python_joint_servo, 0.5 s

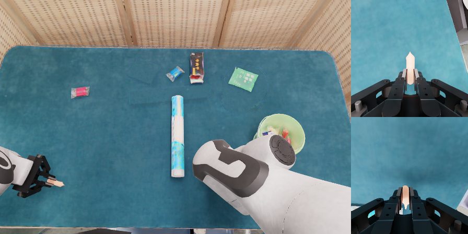R joints -2 -2 26 -165 57 158 5, 297 -105 60, -7 30 -95, -98 -19 1, 11. L joints 17 -5 26 -167 -14 147 108, 219 413 61, -7 -30 -95, -99 14 3, 11. Camera 169 8 872, 36 3 -93, 12 -99 1
right.servo_j([-0.029, -0.031, 0.454, -2.882, 0.988, 2.752, 0.082])
right.gripper.move(0.011)
left.servo_j([0.291, -0.094, 0.450, -2.912, -0.250, 2.558, 1.886])
left.gripper.move(0.011)

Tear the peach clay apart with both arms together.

right.servo_j([-0.030, 0.065, 0.454, -2.879, 1.098, 2.849, -0.061])
right.gripper.move(0.000)
left.servo_j([0.278, 0.009, 0.454, -2.923, -0.419, 2.664, 2.067])
left.gripper.move(0.000)
